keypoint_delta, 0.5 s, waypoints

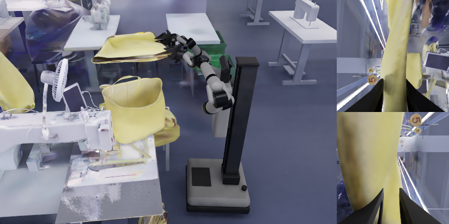R -79 714 1890, -96 2 -29, -2 -100 0, 19. L -17 711 1698, -87 1 50, 2 100 2, 25. Base. Camera 1517, 0 56 83, 100 0 0

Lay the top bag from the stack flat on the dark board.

R500500500499481501500520501 L498501501499478498500527500 B500500500
